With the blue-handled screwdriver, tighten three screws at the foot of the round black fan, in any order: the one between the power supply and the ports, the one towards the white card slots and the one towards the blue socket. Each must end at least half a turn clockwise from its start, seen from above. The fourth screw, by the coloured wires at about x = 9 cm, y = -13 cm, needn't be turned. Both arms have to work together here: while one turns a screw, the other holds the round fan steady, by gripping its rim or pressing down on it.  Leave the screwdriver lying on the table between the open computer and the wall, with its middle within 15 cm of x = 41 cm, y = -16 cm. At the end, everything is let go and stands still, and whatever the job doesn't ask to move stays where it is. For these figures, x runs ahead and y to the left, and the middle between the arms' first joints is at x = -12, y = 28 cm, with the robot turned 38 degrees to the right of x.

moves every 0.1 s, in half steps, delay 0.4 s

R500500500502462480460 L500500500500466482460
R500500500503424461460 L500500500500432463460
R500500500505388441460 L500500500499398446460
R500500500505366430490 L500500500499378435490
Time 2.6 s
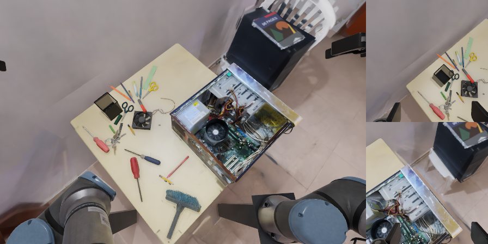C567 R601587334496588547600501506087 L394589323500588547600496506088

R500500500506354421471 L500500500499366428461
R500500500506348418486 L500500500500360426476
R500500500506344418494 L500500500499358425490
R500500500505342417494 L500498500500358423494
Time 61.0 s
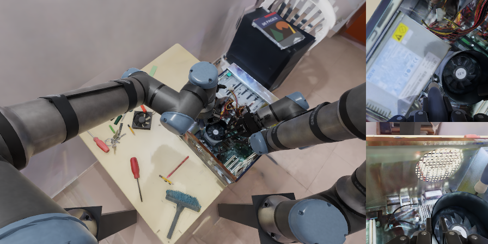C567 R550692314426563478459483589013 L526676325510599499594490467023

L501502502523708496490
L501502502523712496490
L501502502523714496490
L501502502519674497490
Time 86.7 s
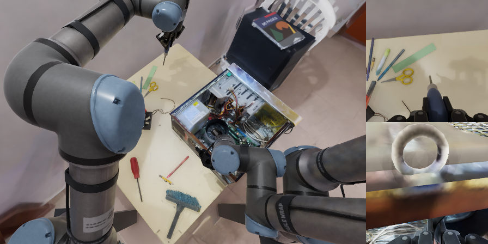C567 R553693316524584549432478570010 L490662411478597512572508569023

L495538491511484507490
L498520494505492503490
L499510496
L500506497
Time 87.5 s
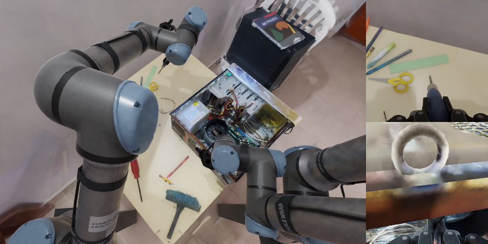C567 R553693316524584549432478570010 L488681410463591521549500587023

hold
hold
hold
L531544490
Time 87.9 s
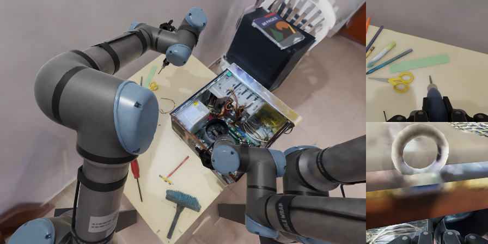C567 R553693316524584549432478570010 L488682409463591521549500587023

L593644458
L648742418
L634722422
L599672437
L581650438
L553598457
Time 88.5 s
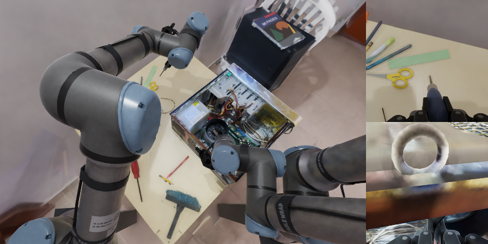C567 R553693316524584549432478570010 L492688408463591521549500587023

L536568469
L521540482
L511520491
L505510496
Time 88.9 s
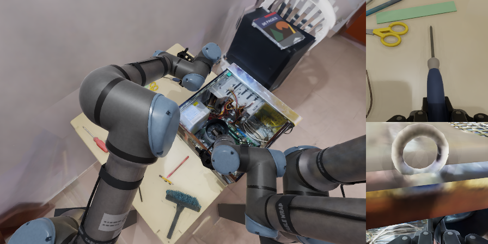C567 R553693316524584549432478570010 L506712399463591521549500587023

L502504499
hold
hold
hold
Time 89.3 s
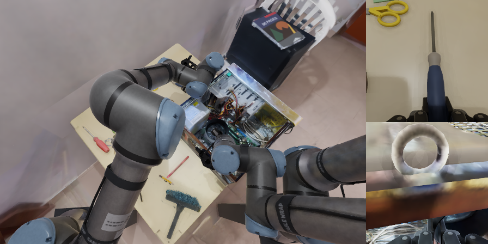C567 R553693316524584549432478570010 L509718396463591521549500587023

hold
R498500501501500502524 L498498501500500500516
R498500501501500502524 L498498501500500500516
R498500501501500502524 L500498500500500500516
R498500501501500502524 L500498500500500500516
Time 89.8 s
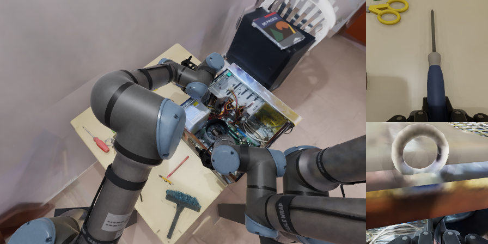C567 R553693316524584549432478570010 L509719396463591520549500587023

R500502497500500500512 L500498500500500500516
hold
hold
hold
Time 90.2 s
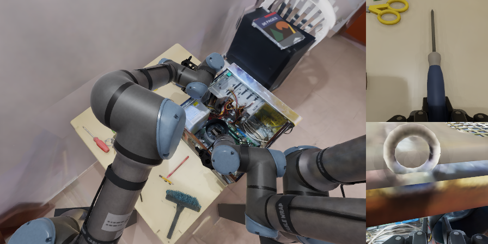C567 R553692316524583550433477570028 L509719396463591520549500587029

hold
hold
hold
hold
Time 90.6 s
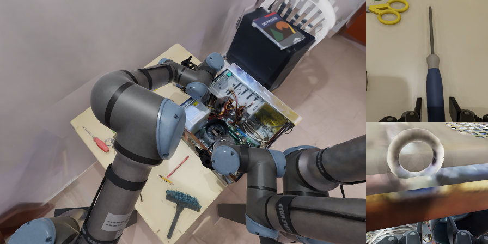C567 R553693316524583550433477570034 L509719396463591520549500587038

hold
R500488500 L500488500
R499476498 L500476500
R497464497 L500466500
R496456495 L500458500
R496454495 L499456498
R496454495 L499456498
R496454495 L499454498
R495452497 L499454498
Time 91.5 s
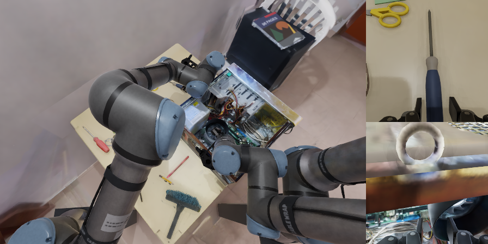C567 R553691316524583550432478570034 L510716396463591521549500587038

R495452497 L499452498
R493450495 L499452498
R495450494 L499452498
R495452494 L500454500
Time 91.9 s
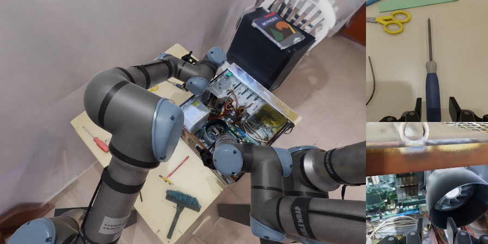C567 R553685315524583550432478570034 L510710396463591521549500587038

R496464495 L500466500
R497474497 L500476500
R497486500 L501486502
R497492500 L500492500
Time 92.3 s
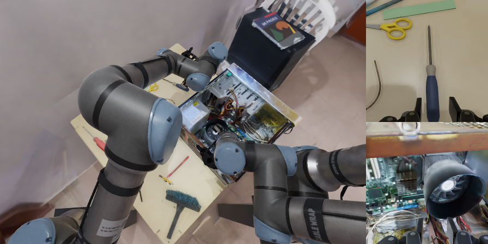C567 R552680315524583550432478570034 L509705396463591521549500587038

R497496500
R497496500
hold
hold
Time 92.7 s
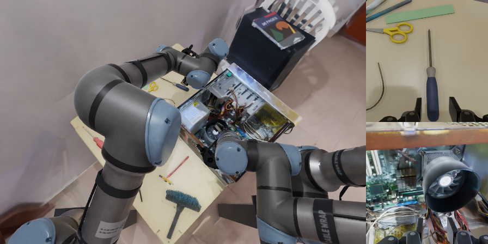C567 R552676314524583550432478570034 L509701396463591520549500587038

hold
hold
hold
hold
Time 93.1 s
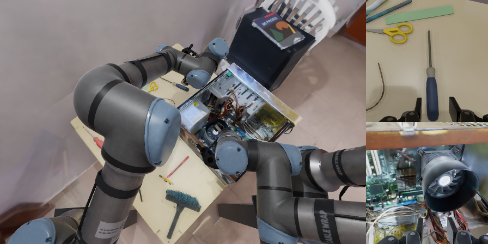C567 R552676314524583550433477570034 L509701396463591520549500587038

hold
hold
hold
hold
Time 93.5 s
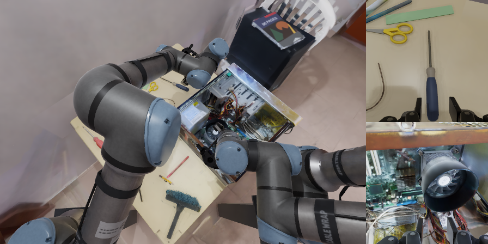C567 R552676314524583550433477570034 L509701396463591521549500587038

hold
hold
hold
hold
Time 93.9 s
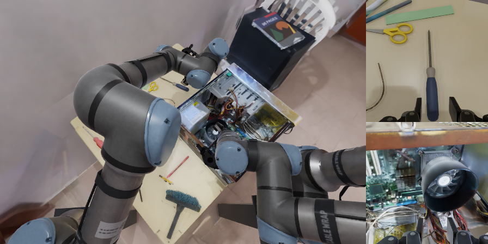C567 R552676314524583550433477570034 L509701396463591520549500587038

hold
hold
